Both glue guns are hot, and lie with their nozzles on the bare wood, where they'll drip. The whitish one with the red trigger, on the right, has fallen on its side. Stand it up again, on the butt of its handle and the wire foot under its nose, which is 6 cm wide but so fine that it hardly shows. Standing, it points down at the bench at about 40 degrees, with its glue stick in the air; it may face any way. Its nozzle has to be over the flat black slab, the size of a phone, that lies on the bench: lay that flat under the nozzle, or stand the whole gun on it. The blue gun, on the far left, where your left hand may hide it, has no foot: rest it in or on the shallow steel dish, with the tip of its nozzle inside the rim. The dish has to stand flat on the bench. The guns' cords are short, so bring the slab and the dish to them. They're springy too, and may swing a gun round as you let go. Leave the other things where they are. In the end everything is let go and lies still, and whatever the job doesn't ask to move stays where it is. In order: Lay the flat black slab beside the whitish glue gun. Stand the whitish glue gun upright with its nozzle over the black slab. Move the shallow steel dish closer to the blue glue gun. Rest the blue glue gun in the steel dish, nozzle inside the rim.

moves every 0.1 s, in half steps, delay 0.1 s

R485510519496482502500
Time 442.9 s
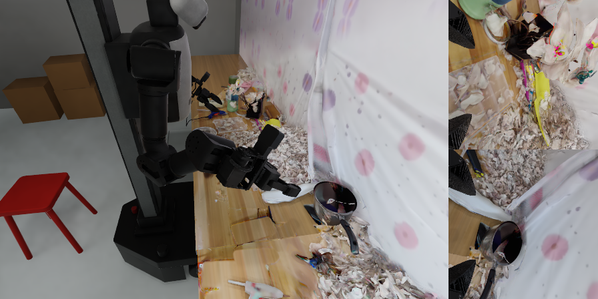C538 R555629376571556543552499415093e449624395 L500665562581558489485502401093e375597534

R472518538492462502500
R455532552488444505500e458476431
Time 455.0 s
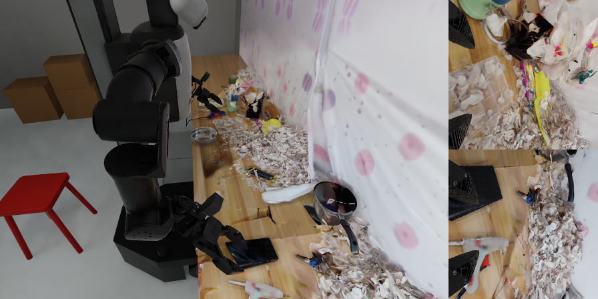C538 R519668329579556474476489404069e458556338 L500665562581558489485502401092e375597534

R462504470493518474493
R467504476493516478492
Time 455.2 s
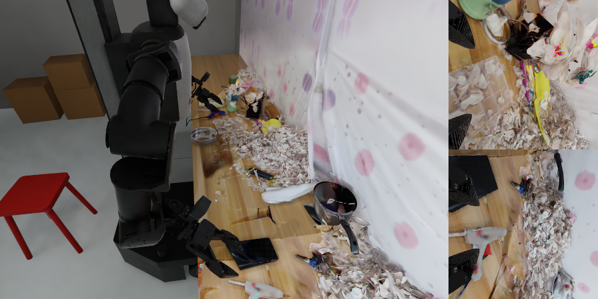C538 R515667325582546467468490406064e459566340 L500665562581558489485502401092e375597534

R473504480495514482495
R487504489497506490500
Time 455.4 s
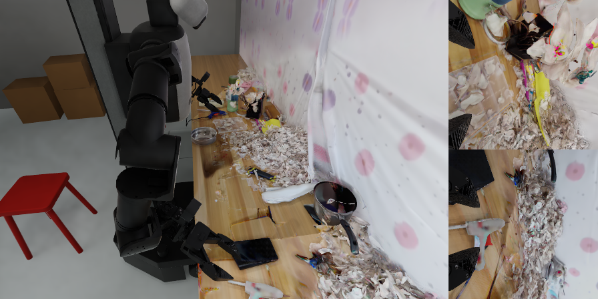C538 R512667323583539461461491408060e459574342 L500665562581558489485502401092e375597534

R492502494
hold
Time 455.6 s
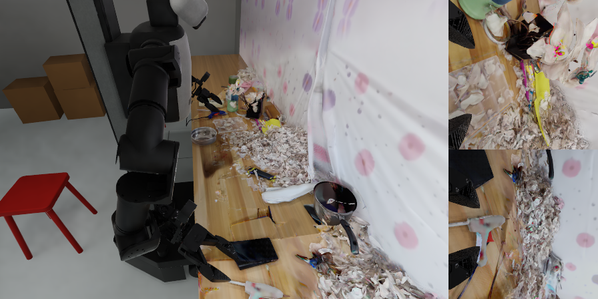C538 R511668322584537459460491409058e458577343 L500665562581558489485502401092e375597534

hold
hold
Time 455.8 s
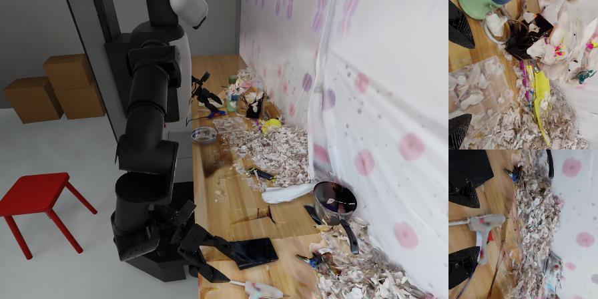C538 R510668322584537459460491409058e458577343 L500665562581558489485502401092e375597534

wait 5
R514526495500504500494
R531550490500506500494
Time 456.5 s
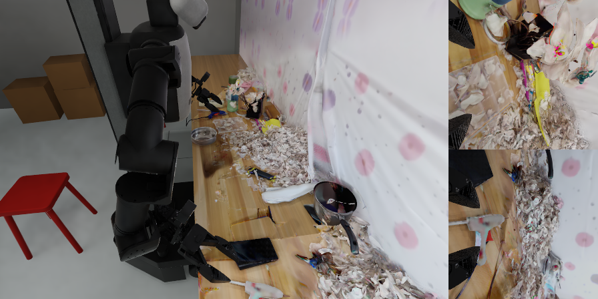C538 R511668321583536458459491409058e458578343 L500665562581558489485502401092e375597534

R540562496502504498491
R543558490502504498493
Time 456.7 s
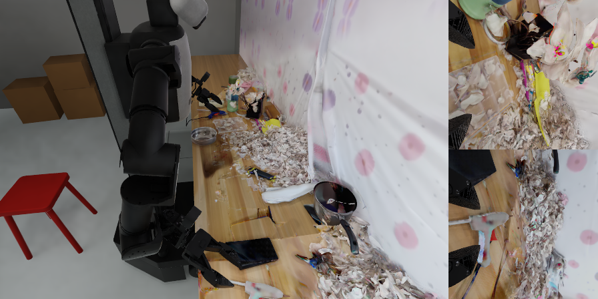C538 R514674320582537457457491410054e458582345 L500665562581558489485502401092e375597534

R535546490502504500494e487530515
R531530492e485520509
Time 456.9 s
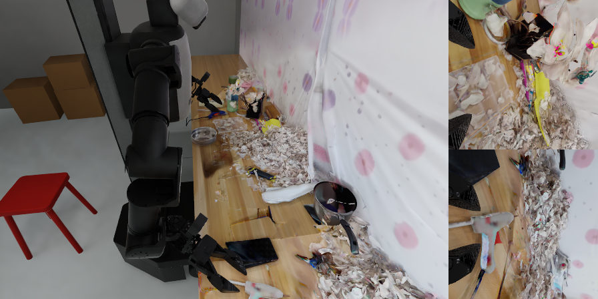C538 R518680319582537456456491411049e458586347 L500665562581558489485502401092e375597534

R521518485
R521520487
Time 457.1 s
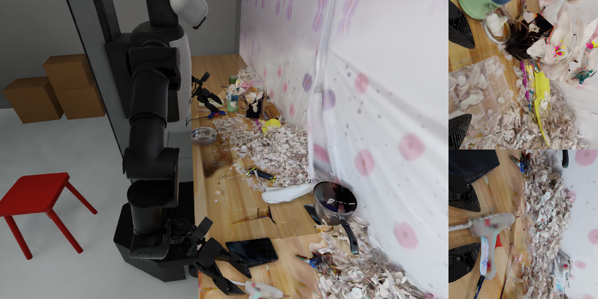C538 R521682318582537455455492411048e457588347 L500665562581558489485502401092e375597534

R514512495500500500460
R506504500500500498460
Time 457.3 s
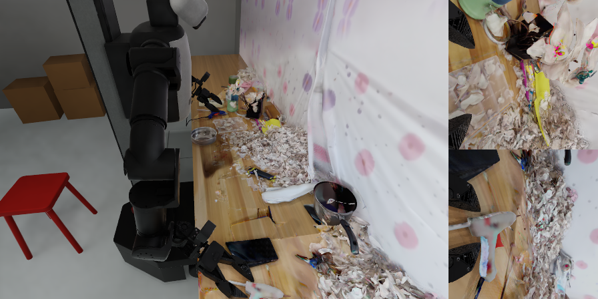C538 R522684316582537455455491411043e457589348 L500665562581558489485502401092e375597534

R504500502500498498461
R502500502500498500468
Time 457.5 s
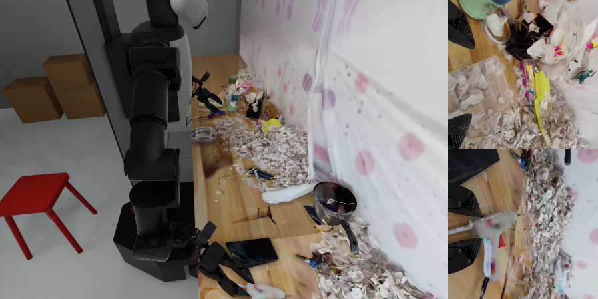C538 R523684316582536455455492411032e457590348 L500665562581558489485502401092e375597534

R500500500500500500468
R500500500500500500468
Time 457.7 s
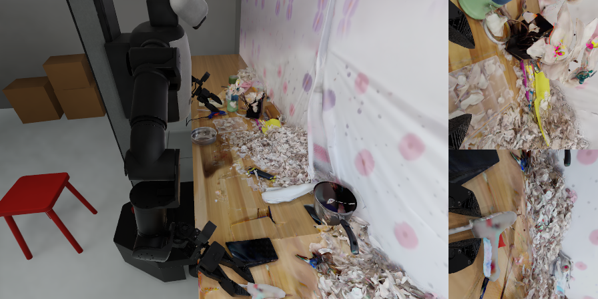C538 R523684317582536456456492411032e457590349 L500665562581558489485502401092e375597534

hold
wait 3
R495472510510500505490
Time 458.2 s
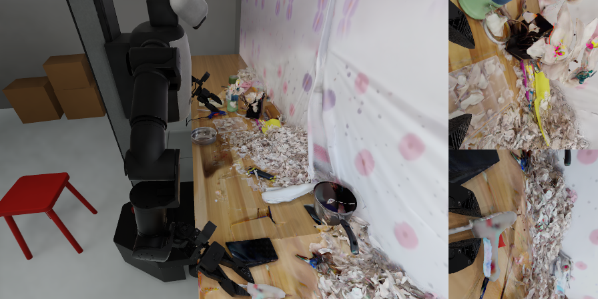C538 R523684317582536456456492411032e457589348 L500665562581558489485502401092e375597534

R489444519518500509490
R487436523531500514490
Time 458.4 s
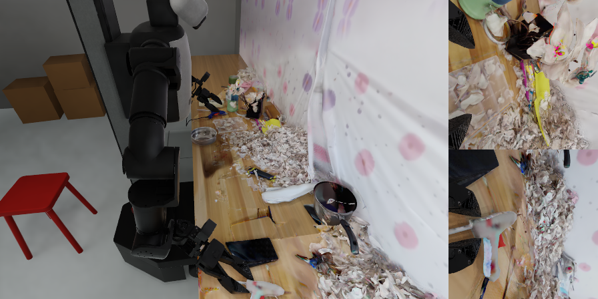C538 R522681318581540458456495410032e458584345 L500665562581558489485502401092e375597534

R482450535543500516490
R481450545549500519490
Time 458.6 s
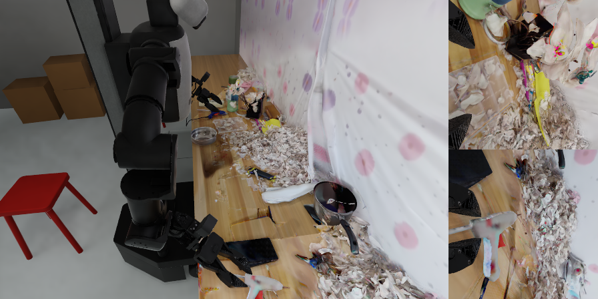C538 R520676321579550464456504410032e459570341 L500665562581558489485502401092e375597534

R479450547551500519490
R486452539549500519490
